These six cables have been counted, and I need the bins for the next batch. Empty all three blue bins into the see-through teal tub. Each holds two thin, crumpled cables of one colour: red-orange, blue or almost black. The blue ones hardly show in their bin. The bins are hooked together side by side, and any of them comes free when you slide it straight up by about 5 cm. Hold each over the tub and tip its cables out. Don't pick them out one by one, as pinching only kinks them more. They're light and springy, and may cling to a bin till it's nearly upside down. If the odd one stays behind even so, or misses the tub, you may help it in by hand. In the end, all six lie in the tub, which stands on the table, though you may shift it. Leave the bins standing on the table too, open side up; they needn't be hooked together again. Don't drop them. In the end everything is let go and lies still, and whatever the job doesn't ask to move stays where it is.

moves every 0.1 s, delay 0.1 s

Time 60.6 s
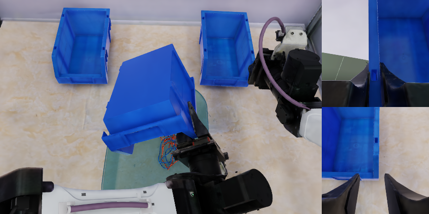C561 R572645367498536593600505500040 L516614316487507599411544486010

L496497499
L496497502501499493490
L495496505501499487490
L491490513501498479490
L489484521500498473490
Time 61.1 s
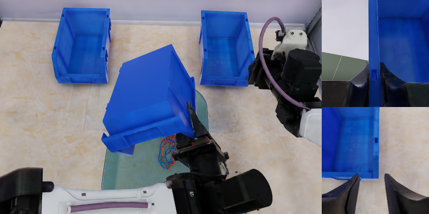C561 R572645367498536593600505500040 L516615316488507599413548486010

L487479527500498469490
L486474532500499466490
L487475533499501465490
L491476533498503463490
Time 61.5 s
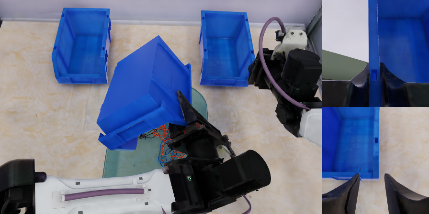C561 R572645367498536593600505500040 L510610322480507598429568481010

L496478534498506462490
L499482535497509462490
L501488537496511463490
L505490539496514463490
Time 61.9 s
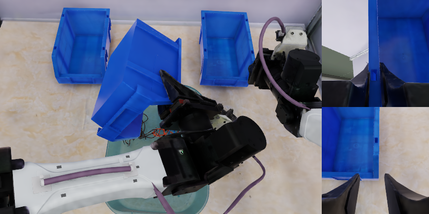C561 R572645367498536593600505500040 L502604329474507596453586481010

L508491540496515462490
L509493540496516461490
L510492540497516460490
L510492540498517460490
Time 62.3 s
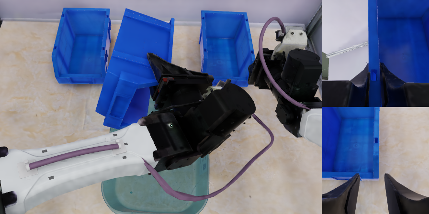C561 R572645367498536593600505500040 L498602338473511596478596483010

L510492540498517459490
L511492541499517459490
L513491541500517458490
L514492541500517457490
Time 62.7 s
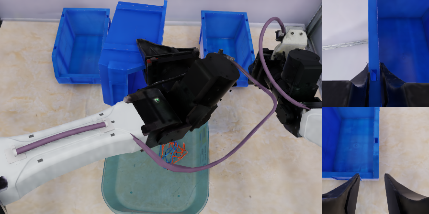C561 R572645367498536593600505500040 L493602347474514596501599485010

L516494541501517457490
L517495541501517457490
L518497541502517456490
L520499542502517456490
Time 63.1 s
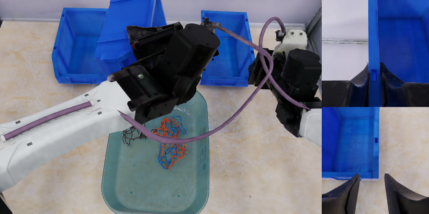C561 R572645367498536593600505500040 L487602357476518595532594490010

L522503543502517456490
L524504543502516456490
L527509544502516456490
L530516545502516457490
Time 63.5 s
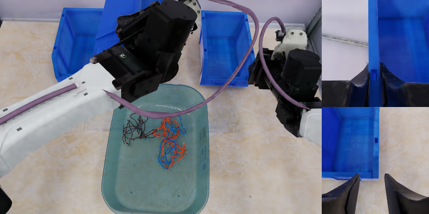C561 R572645367498536593600505500040 L482603366478521595558581496010

L531522544502517457490
L532524544502517456490
L533525543503516454490
L535527542504515453490
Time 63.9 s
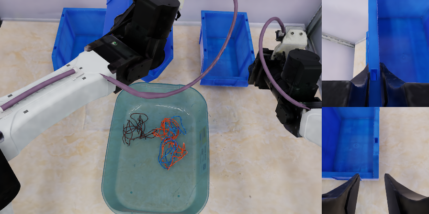C561 R572645367498536593600505500040 L479613375479526594577564499010

L537532539504515454490
L539537536503516455490
L540530529503517461490
L541530527503517462490
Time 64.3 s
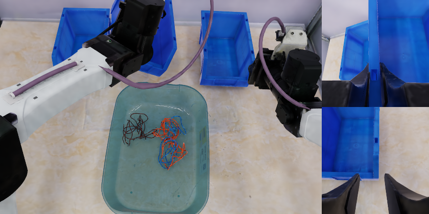C561 R572645367498536593600505500040 L477626381482532593590543503010

L541528525503517462490
L541526525504517462490
L538530524504516464490
L535532524504515466490
